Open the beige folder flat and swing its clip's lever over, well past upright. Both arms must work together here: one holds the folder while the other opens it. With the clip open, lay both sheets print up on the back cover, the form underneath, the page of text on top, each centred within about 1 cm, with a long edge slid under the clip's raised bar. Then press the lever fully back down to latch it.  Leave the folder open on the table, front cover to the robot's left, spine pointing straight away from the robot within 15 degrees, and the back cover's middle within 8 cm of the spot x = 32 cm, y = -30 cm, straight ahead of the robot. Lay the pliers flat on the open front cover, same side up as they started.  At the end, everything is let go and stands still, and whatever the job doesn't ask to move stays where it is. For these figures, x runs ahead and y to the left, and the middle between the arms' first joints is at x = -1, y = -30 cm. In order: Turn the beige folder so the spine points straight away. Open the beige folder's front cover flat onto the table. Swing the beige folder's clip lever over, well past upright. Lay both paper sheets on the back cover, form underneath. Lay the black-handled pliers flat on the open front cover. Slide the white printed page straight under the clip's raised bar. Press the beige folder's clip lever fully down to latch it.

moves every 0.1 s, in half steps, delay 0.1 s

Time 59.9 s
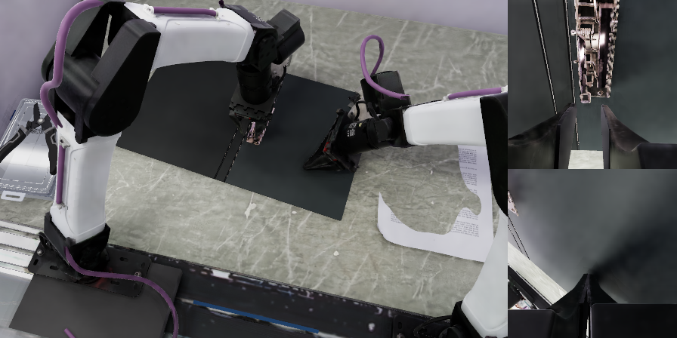C563 R526679345439576524570565470000 L501673362505599515594500465023

R506512490497500495500 L493530498
R506512490497500495500 L493524498
R506512490497500495500 L493520498
R506512490497500495500 L493518498
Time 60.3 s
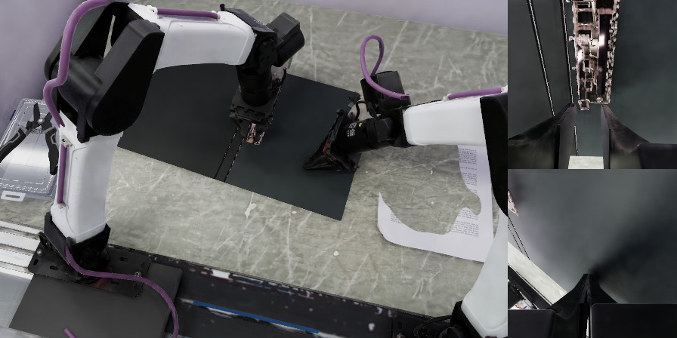C563 R526679345439576524570565470000 L501675362505599515594500465023

R506512490497500495500 L493518498
R506512490497500495500 L493518498
R508512492497500495500 L493516498
R506512492497500495500 L494512500
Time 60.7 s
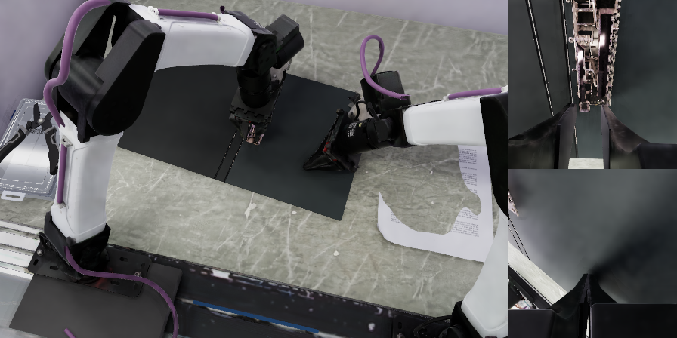C563 R526679345439576524570565470000 L500676362505599514594501465023

R506512492497500495500 L498504500
R506512490497500495500
R506512490497500495500
R506512490497500495500
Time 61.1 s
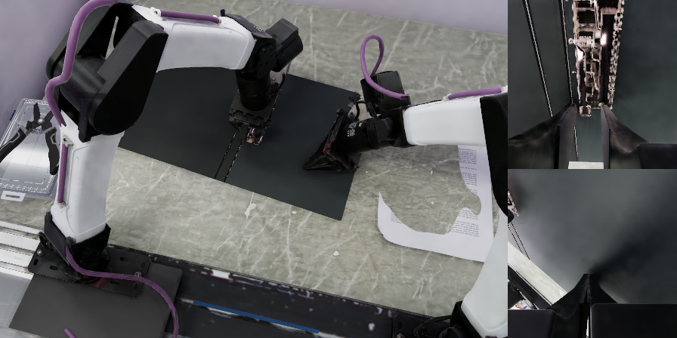C563 R526679345439576524570565470000 L500677361505599514594501465023

R506512490497500495500
R506512492497500495500 L500498500500498498495
R506512492497500495500 L500498500500500498495
R506512492497500495500 L500498500500500498492
R506512490497500495500 L500498500500500498492
R506512490497500495500 L500498500500500498492
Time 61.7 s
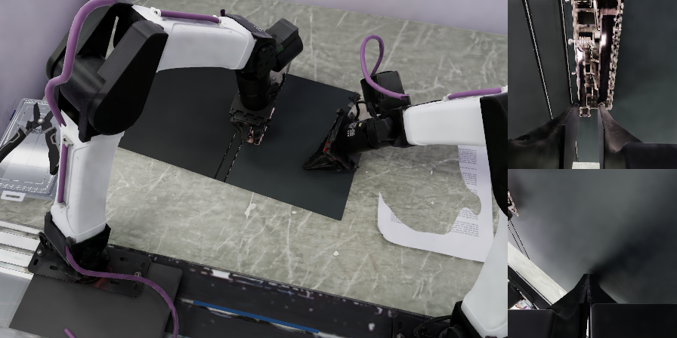C563 R526679345439576524570565470000 L500677361505599514594501465013

R506512490497500495500 L500498500500500500494
R506512492497500495500 L500498500500498500495
R506512492497500495500 L502498500500498498495
R506512492497500495500 L502498500500498498495
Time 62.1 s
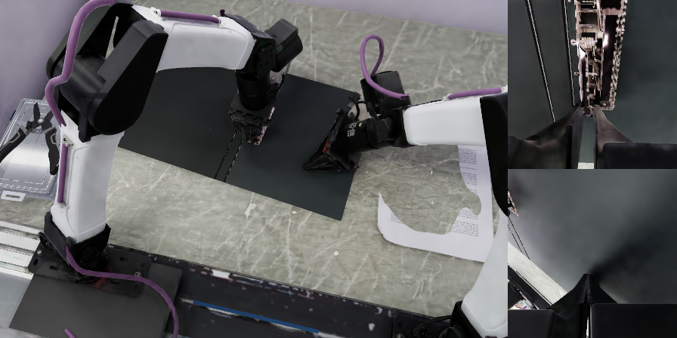C563 R526679345439576524570565470000 L500677362504599515594501465009

R506512490497500495500 L502498500500498498495
R506512490497500495500 L502482501503498497506
R506512490497500495500 L503466503507498496500
R506512492497500495500 L504452509509500496500
